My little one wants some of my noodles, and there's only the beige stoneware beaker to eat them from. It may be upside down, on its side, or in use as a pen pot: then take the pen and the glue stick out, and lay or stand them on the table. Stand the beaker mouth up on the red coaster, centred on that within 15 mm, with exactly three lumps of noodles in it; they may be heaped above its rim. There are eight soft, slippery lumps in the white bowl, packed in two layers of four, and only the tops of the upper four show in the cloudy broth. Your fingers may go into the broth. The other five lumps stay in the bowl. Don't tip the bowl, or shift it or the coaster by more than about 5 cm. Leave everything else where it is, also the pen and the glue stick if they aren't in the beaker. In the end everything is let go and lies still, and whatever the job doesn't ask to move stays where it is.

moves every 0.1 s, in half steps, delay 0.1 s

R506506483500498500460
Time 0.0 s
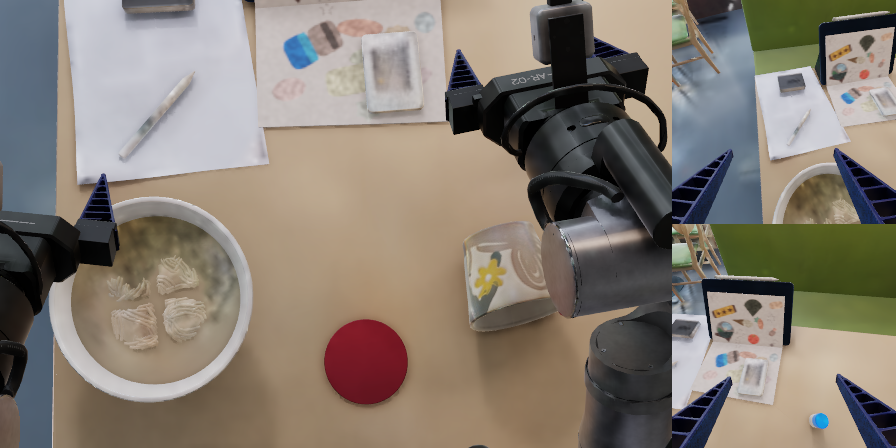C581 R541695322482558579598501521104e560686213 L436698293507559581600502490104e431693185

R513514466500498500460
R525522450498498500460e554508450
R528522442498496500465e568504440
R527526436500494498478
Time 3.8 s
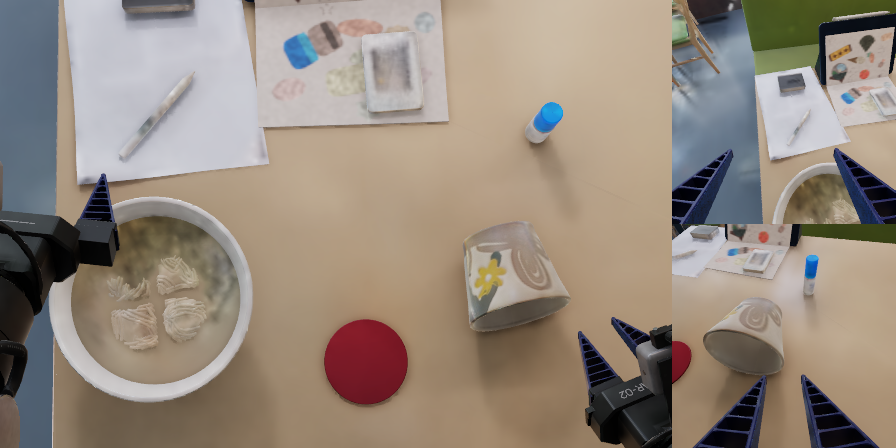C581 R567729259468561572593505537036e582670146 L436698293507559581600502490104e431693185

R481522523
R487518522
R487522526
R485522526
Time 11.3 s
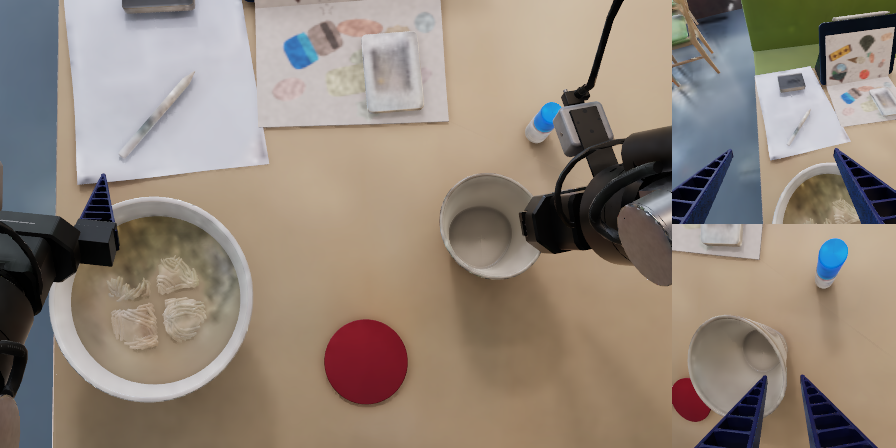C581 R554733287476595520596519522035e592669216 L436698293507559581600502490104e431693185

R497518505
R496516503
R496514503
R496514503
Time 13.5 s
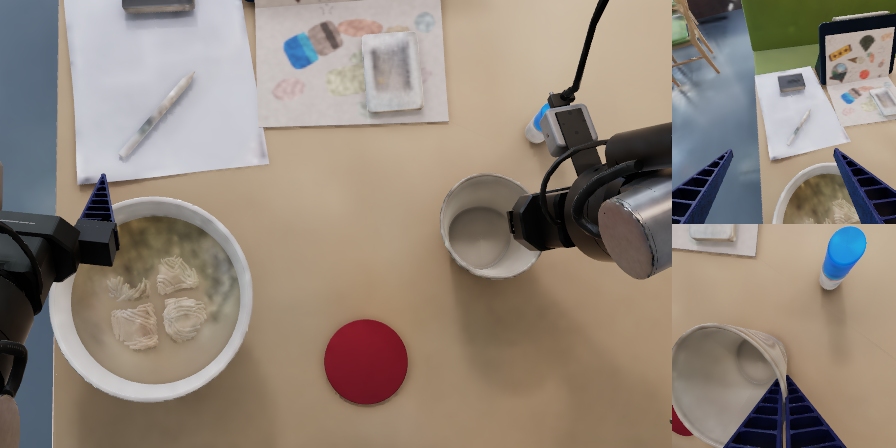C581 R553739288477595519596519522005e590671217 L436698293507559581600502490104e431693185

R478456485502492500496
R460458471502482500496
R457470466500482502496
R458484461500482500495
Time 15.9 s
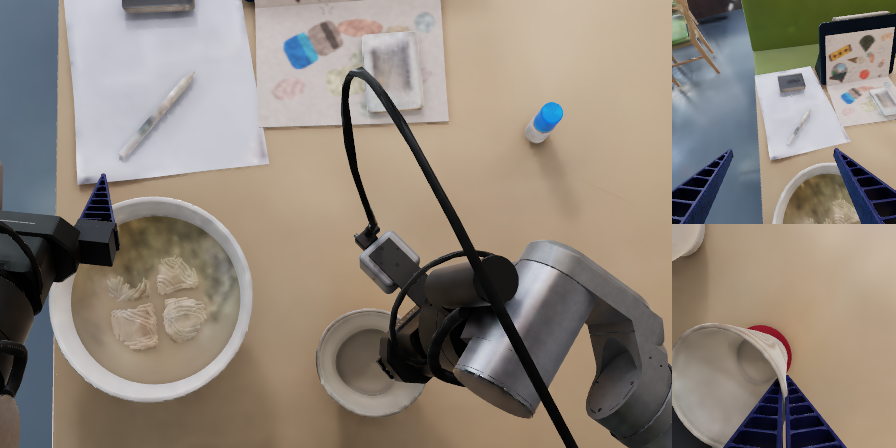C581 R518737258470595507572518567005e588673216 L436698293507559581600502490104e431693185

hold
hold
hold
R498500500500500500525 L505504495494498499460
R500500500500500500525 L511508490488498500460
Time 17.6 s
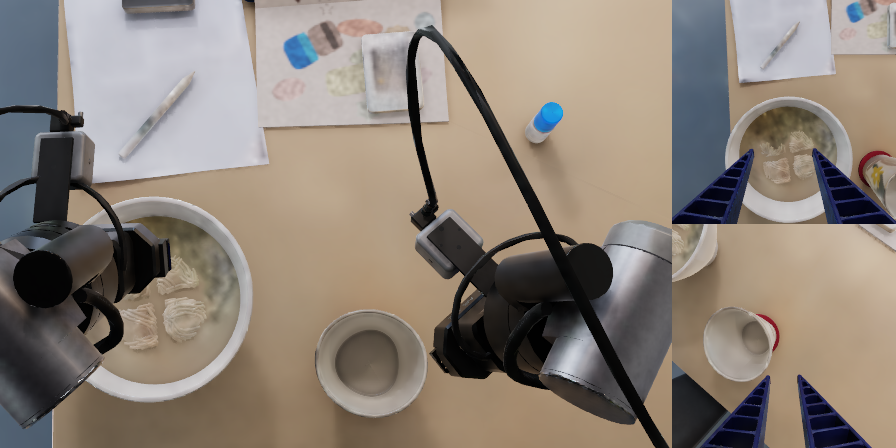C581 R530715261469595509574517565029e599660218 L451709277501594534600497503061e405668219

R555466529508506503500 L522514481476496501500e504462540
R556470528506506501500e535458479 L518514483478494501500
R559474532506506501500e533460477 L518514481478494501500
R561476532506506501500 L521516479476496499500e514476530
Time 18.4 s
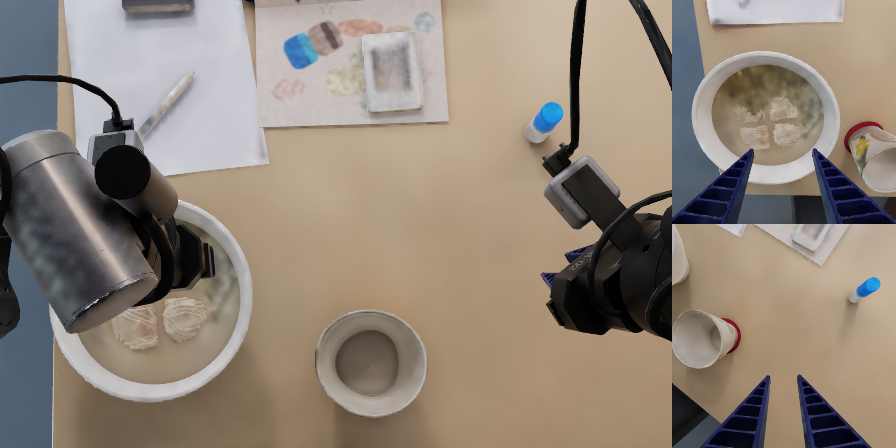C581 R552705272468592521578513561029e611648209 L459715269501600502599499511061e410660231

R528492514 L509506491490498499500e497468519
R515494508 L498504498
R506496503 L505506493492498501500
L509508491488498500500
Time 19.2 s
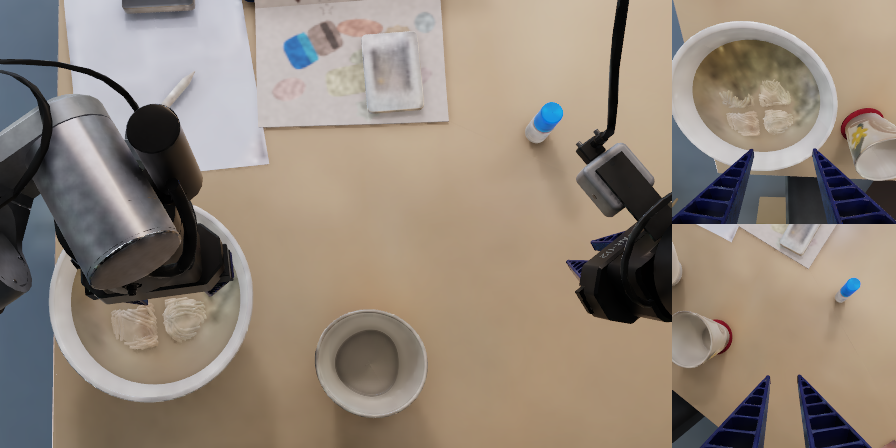C581 R556703274468592523579513560029e612646207 L463718266502599488599500513061e412652237

L509506491492498499500
L507504493494498499500e500472512
Le495470511
L492500503
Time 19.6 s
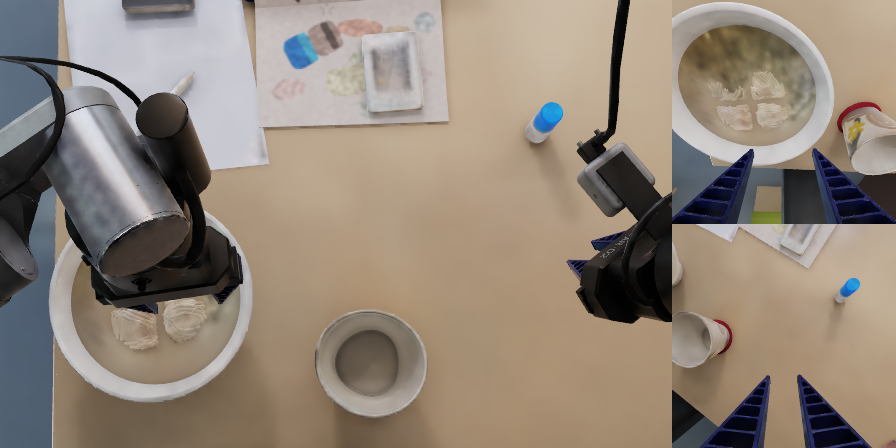C581 R556703274468592523579513560029e612646207 L465718264503598483599500515061e413650238

hold
hold
hold
hold
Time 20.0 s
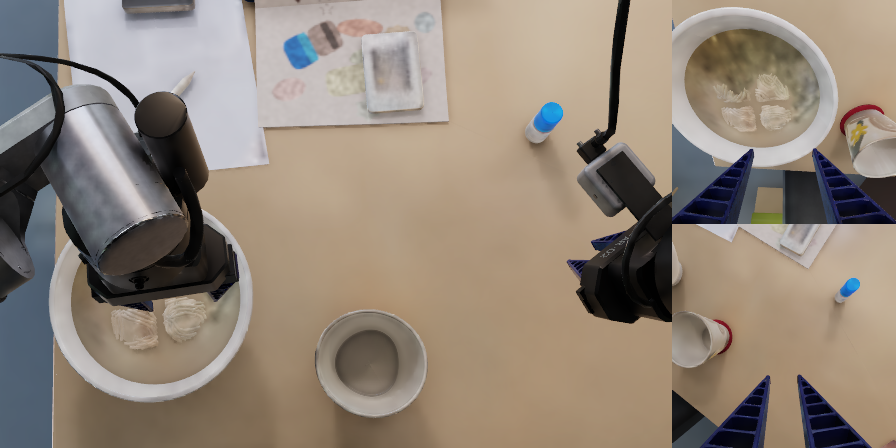C581 R556703274468592523579513560029e612646207 L464718264502599483599501515061e412648238

hold
hold
hold
L496516499500500502515
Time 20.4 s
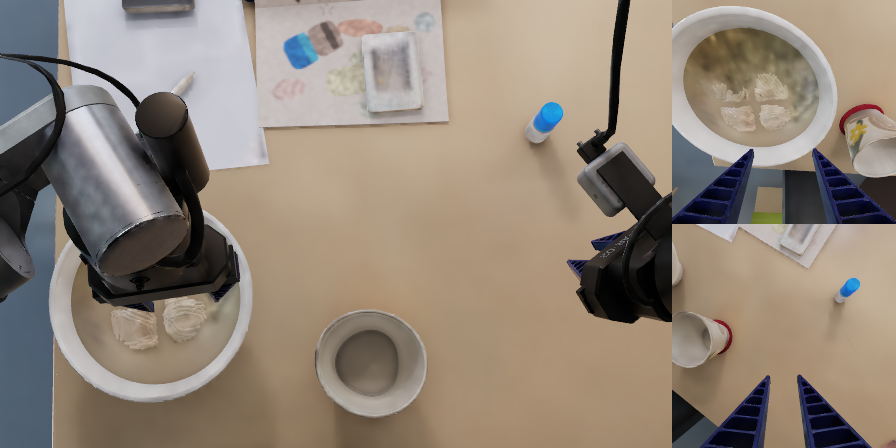C581 R556703274468592523579513560029e612646207 L464718264502599483599500515061e412649238

L491530495500500502515
L486552486498500500509
L484566484e486512488
L482562484e488508490
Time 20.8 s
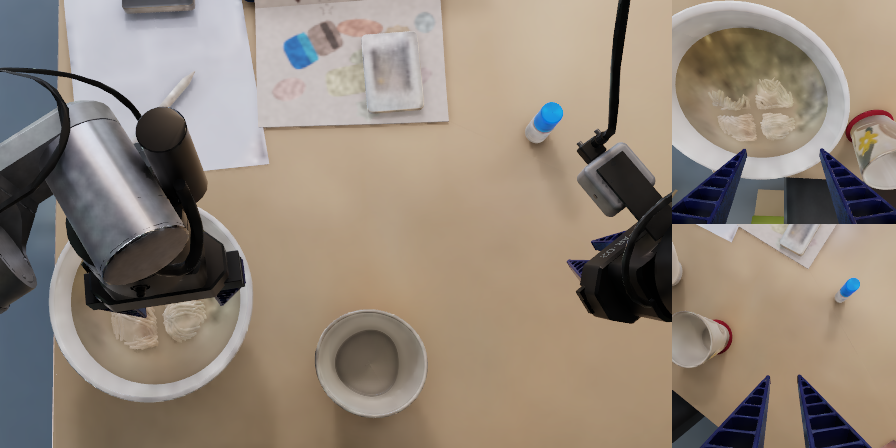C581 R556703274468592523579513560029e612646207 L463724263502599484599501515075e412651237

L487542492
L495532497
L495520497
L489508495
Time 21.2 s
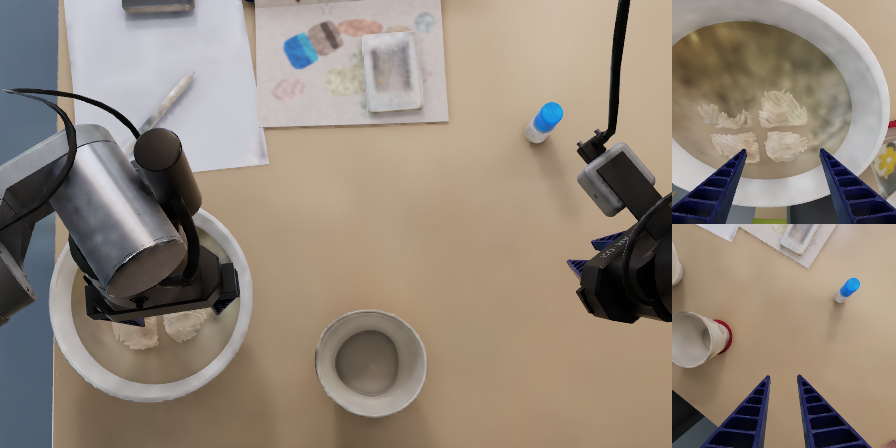C581 R556703274468592523579513560029e612646207 L461734262502599483599501515076e410652236

L488502498
L490500497
L496490499
L500480500
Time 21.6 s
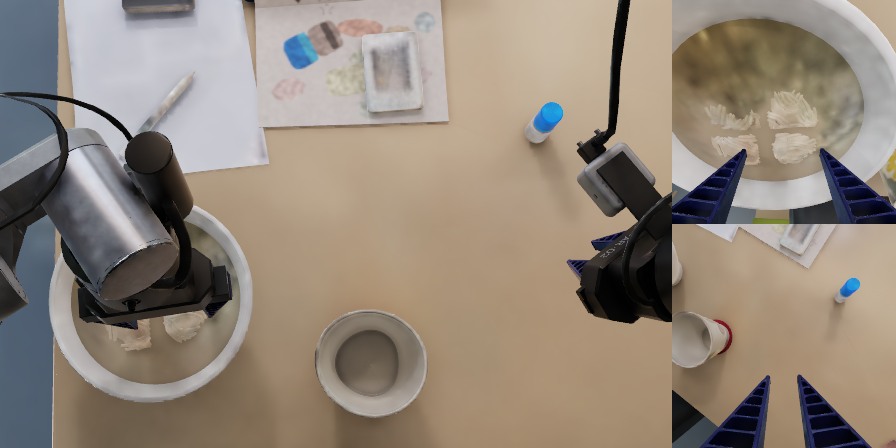C581 R556703274468592523579513560029e612646207 L459734261501598483599501515076e409652235

L518460512
L532448524e524468527
L527466518e519474522
L505492507
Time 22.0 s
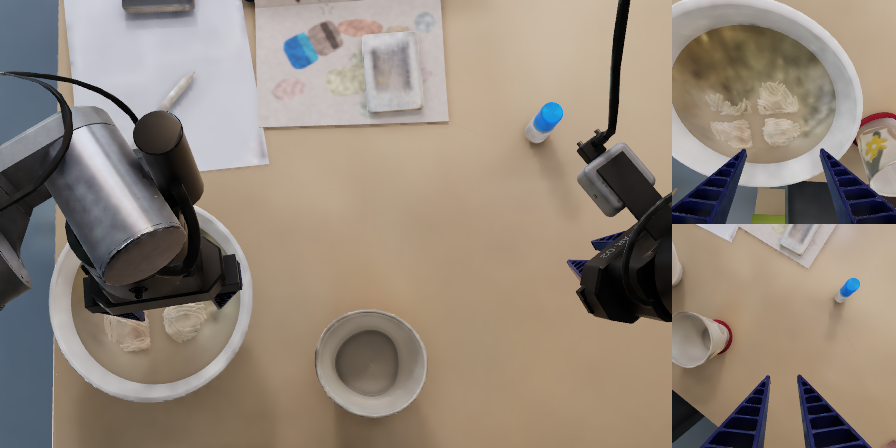C581 R556703274468592523579513560029e612646207 L463727263502598483599501515076e411649238

hold
hold
hold
L500512498500502500484
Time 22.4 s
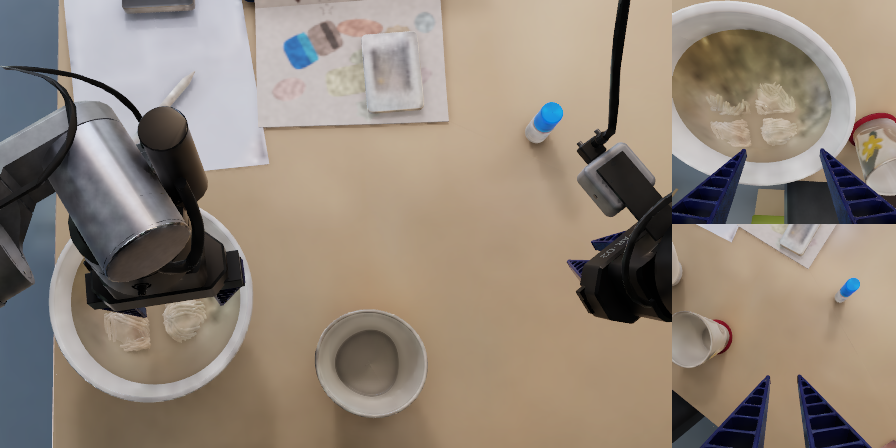C581 R556703274468592523579513560029e612646207 L463726264502598483599501515076e412648238

L499526496500502500484
L499532492500500500491
L499530492
L501526494
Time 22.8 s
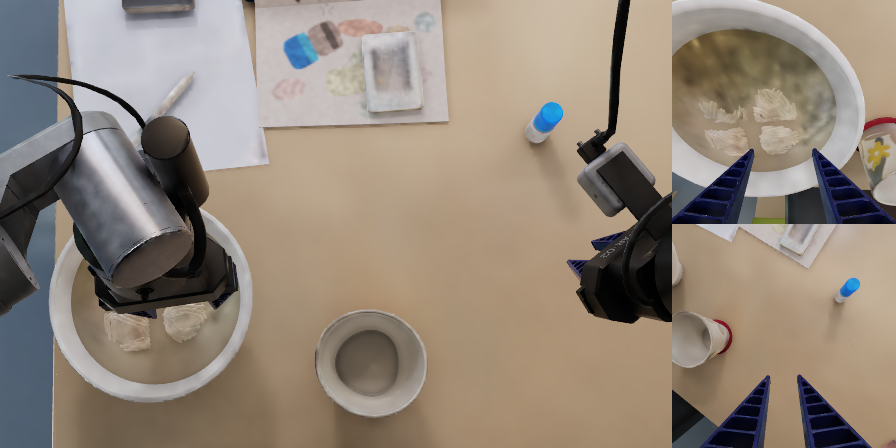C581 R556703274468592523579513560029e612646207 L463731263502599483599501515061e412649238

L501520494
L499516496
L500514498
L501514496
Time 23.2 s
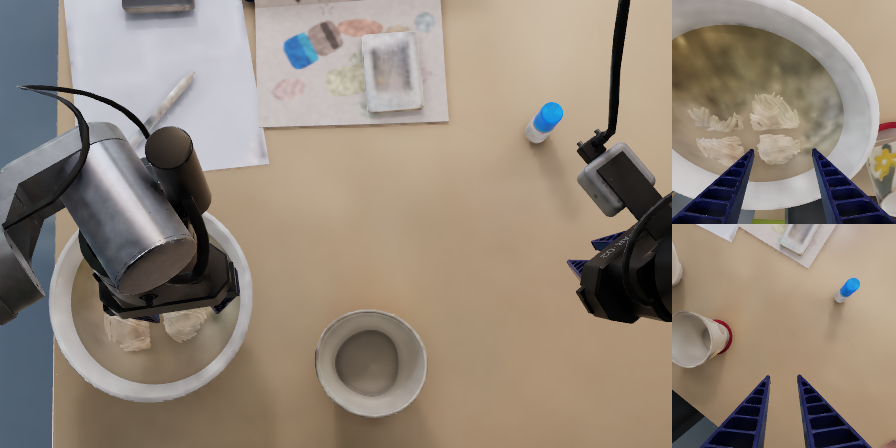C581 R556703274468592523579513560029e612646207 L463735262502599483599501515060e412651237

L501512496
L499512496
L500510498
L500506498
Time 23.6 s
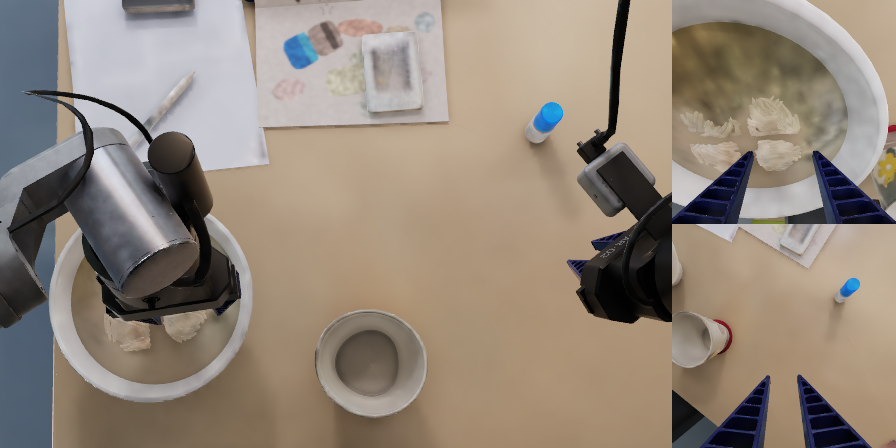C581 R556703274468592523579513560029e612646207 L463737262502599483599501515060e412652237

hold
hold
hold
L500502500500500500474
L500502500500500500474
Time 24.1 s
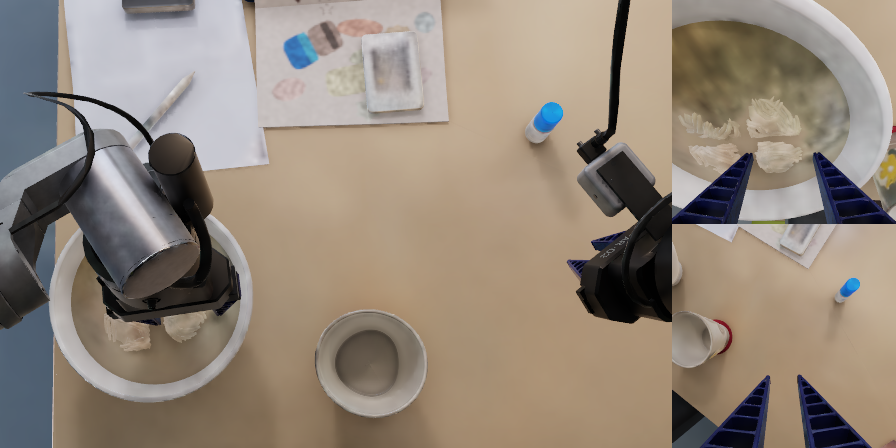C581 R556703274468592523579513560029e612646207 L463737262502599483599501515055e412653237

L502500500500500500486
L500500500500500500489
L500500500500500500489
L500500500500500500489
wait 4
L500470500
L500440500
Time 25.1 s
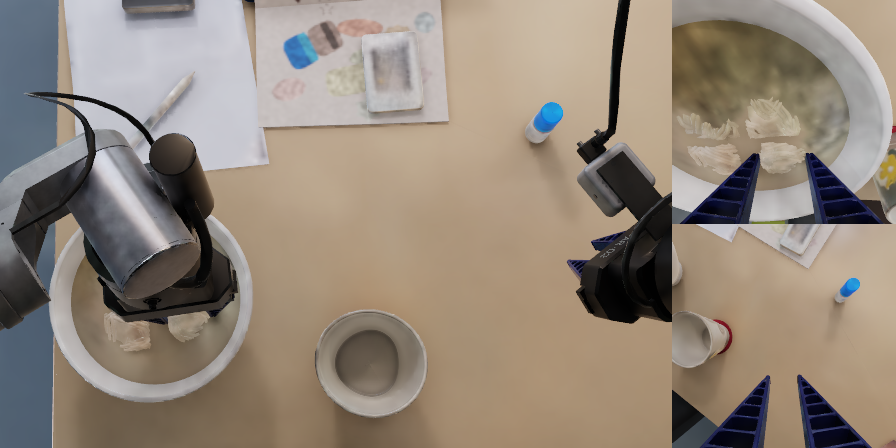C581 R556703274468592523579513560029e612646207 L463737261501598483599501515046e412652237

L509408505
L518392499
L544426496
L561466489
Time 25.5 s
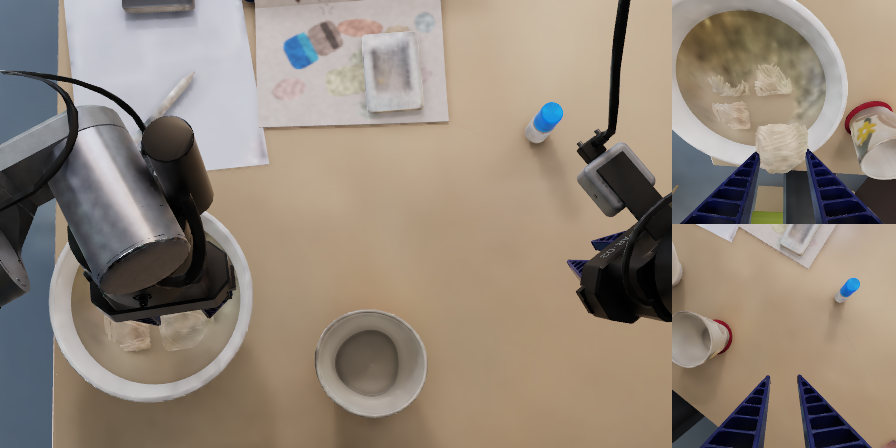C581 R556703274468592523579513560029e612646207 L465720261501598483599501515046e411645239

L570484482
L541490490e527478518
L543498490e531480518
L553504489
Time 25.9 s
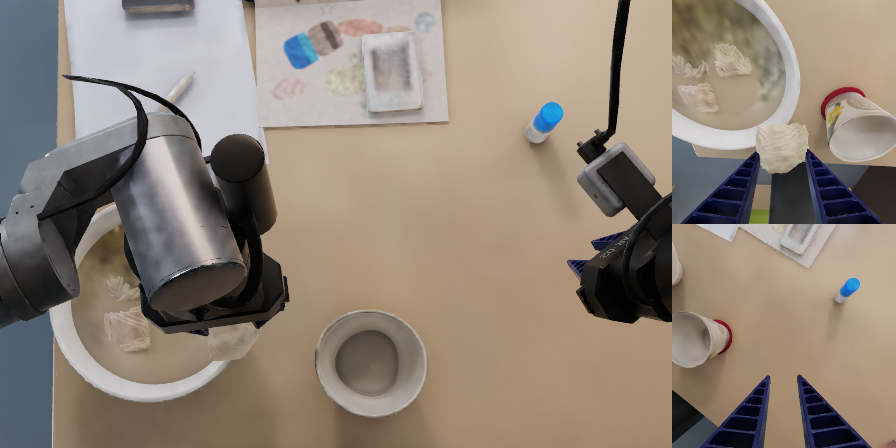C581 R556703274468592523579513560029e612646207 L476716258502598483599500514046e417643242

L572504482
L545502490
L545502492
L559504488e552494511
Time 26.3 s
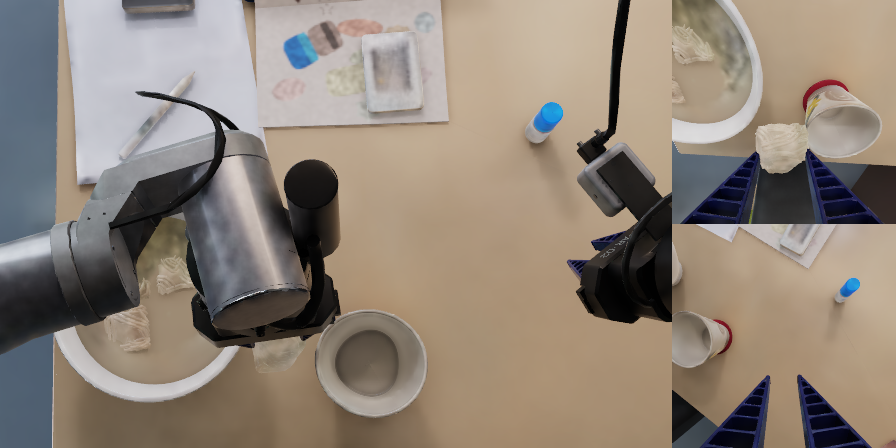C581 R556703274468592523579513560029e612646207 L488717255502599483599501515046e427643245

L568504482e560492510
L543502492
L537502493
L537502493
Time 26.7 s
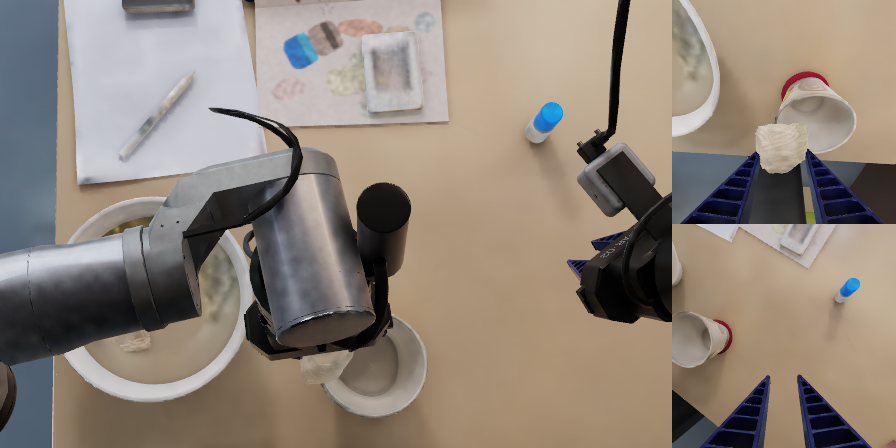C581 R556703274468592523579513560029e612646207 L499718253502599483599501515046e436643247

L535502491
L525502494
L522502495
L520500497
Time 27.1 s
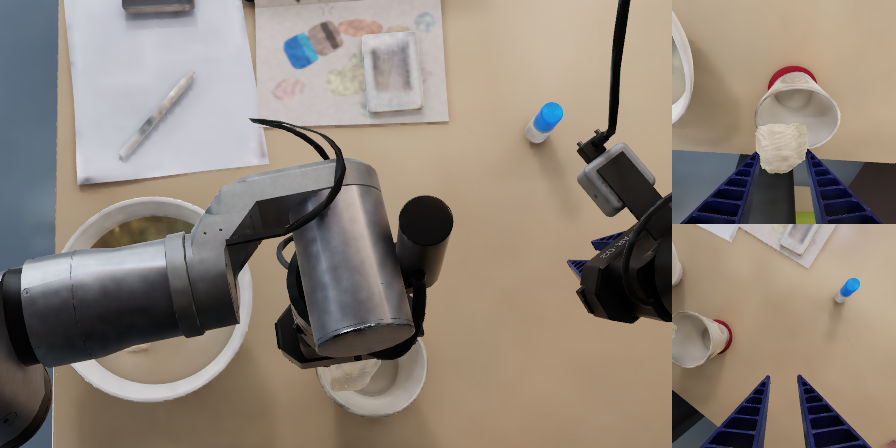C581 R556703274468592523579513560029e612646207 L506719251502599483599501515046e442643247

L516500498e517486504
L512500498e513484504
L508500501
L512500498
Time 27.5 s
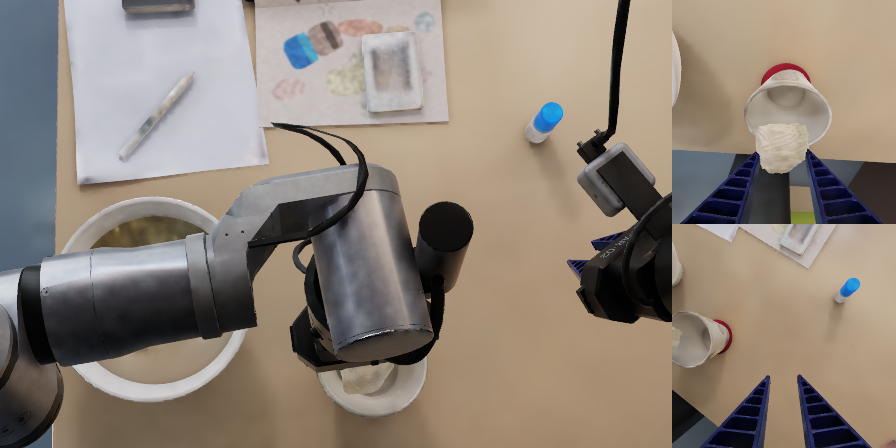C581 R556703274468592523579513560029e612646207 L509719250502599483599501515046e445642247

L514500496
L508500497
L504498499
hold
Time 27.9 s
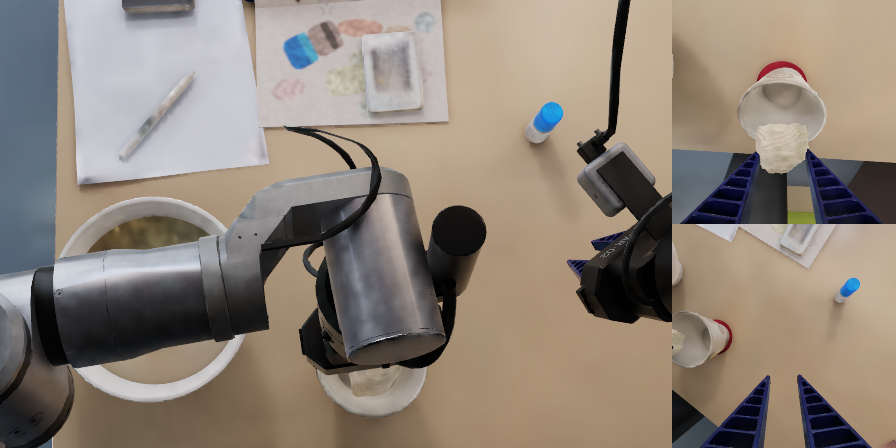C581 R556703274468592523579513560029e612646207 L510719250502599483599501515046e447642247

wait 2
L500530500
L498554500
L494544497
L496534499
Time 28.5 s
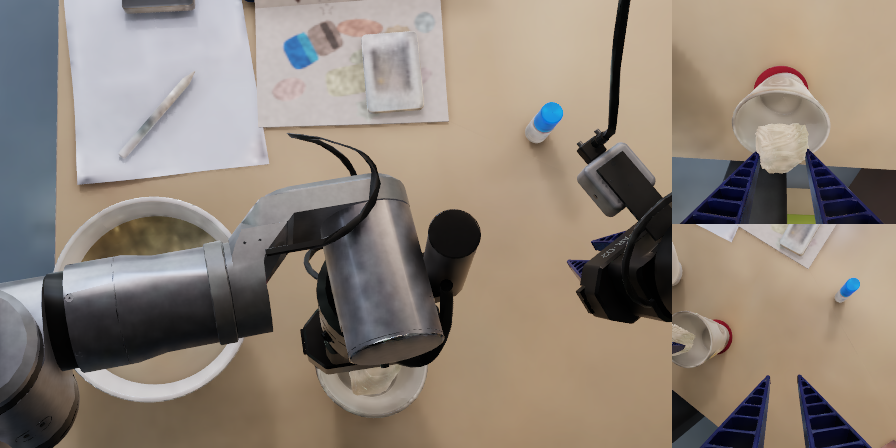C581 R556703274468592523579513560029e612646207 L510725250502599483599501515046e447645246

L500538500
L498538498
L500530498
L500524500
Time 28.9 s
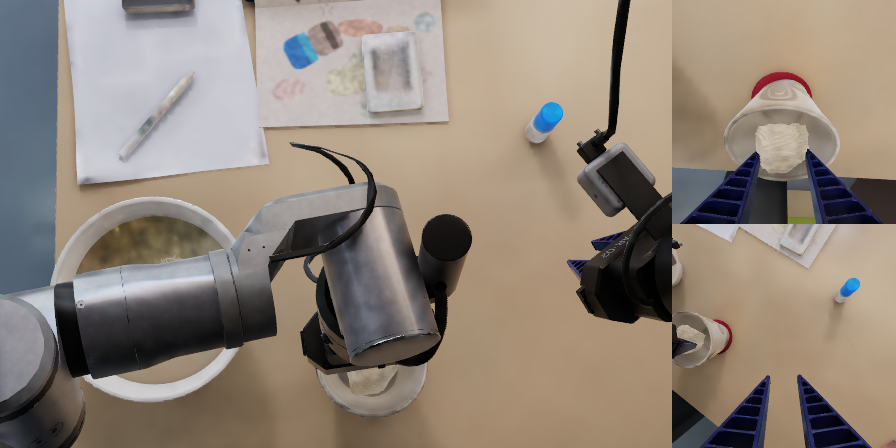C581 R556703274468592523579513560029e612646207 L510732250502599483599501515046e448648245

L500518500
L498516500
L500514498
L500512498
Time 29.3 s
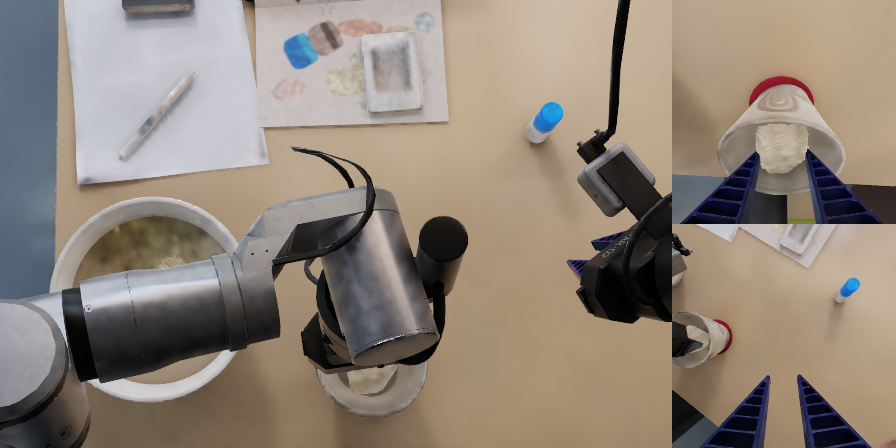C581 R556703274468592523579513560029e612646207 L510736250502599483599501515046e449650244

L500512500
L498514500
L500510500
L500504500
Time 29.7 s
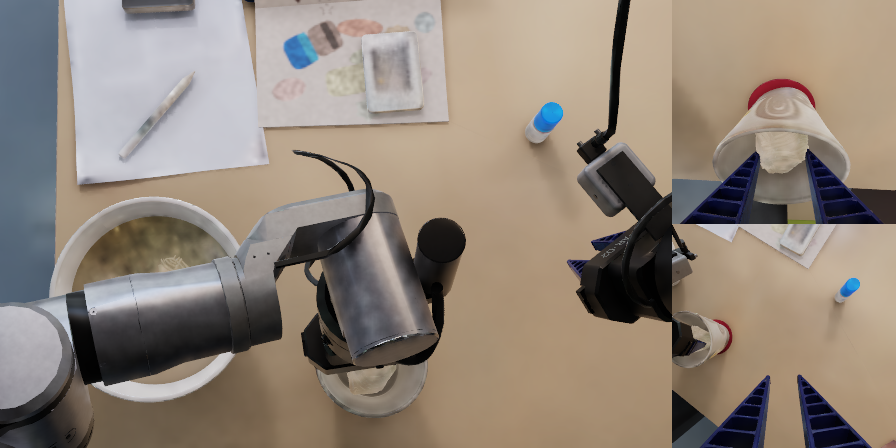C581 R556703274468592523579513560029e612646207 L510738250502599483599501515046e449651243

hold
hold
hold
L500500500500502500514
L500500500500500500505
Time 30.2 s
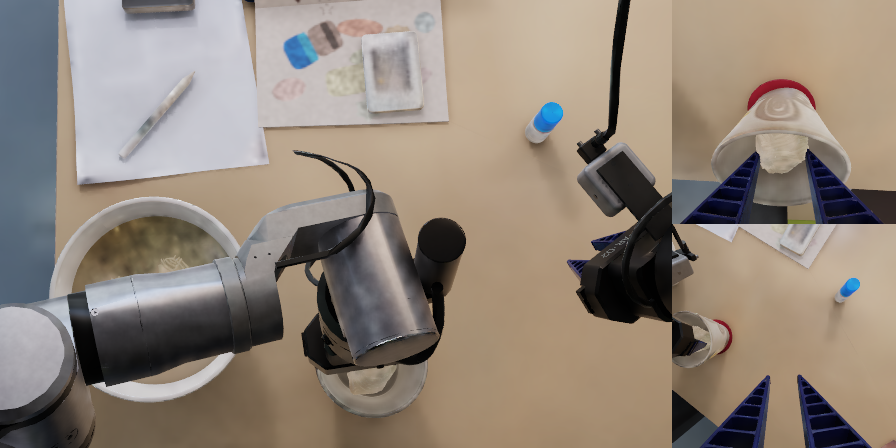C581 R556703274468592523579513560029e612646207 L510738250502599483599501515047e449651243

hold
hold
hold
hold
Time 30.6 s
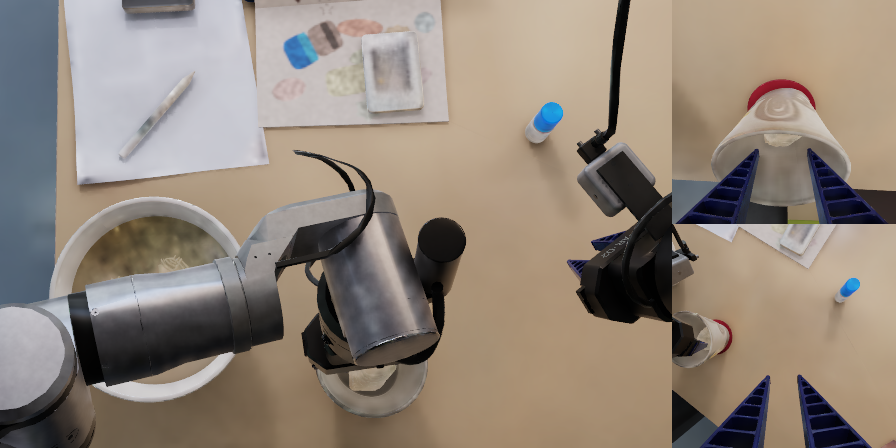C581 R556703274468592523579513560029e612646207 L510738250502599483599501515051e450651243

hold
L500478500
L500454500
L483424506
L463406509
L445436514
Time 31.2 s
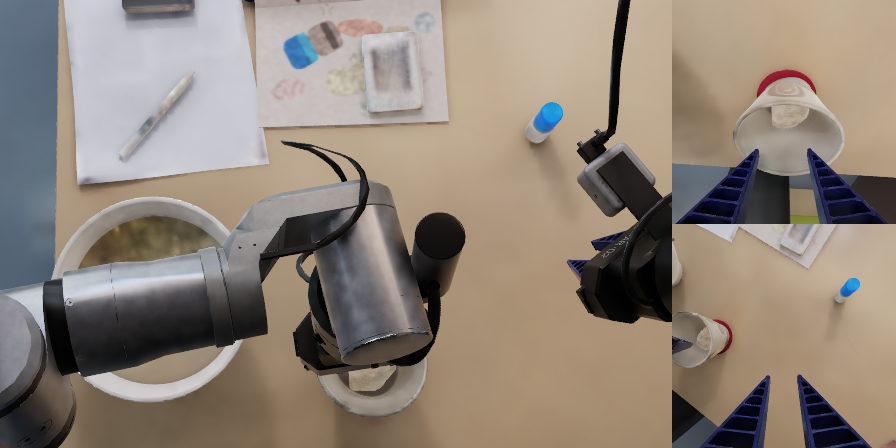C581 R556703274468592523579513560029e612646207 L508730249501598482599501515051e446647245

L439472513
L431488510
L454492506
L454496506
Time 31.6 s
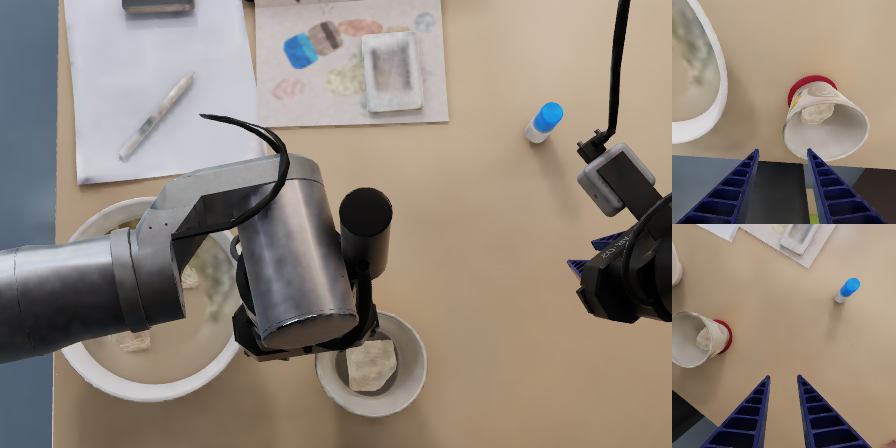C581 R556703274468592523579513560029e612646207 L494721253501599483599501515051e432642246

L443496508
L429496514
L456496506
L455496508
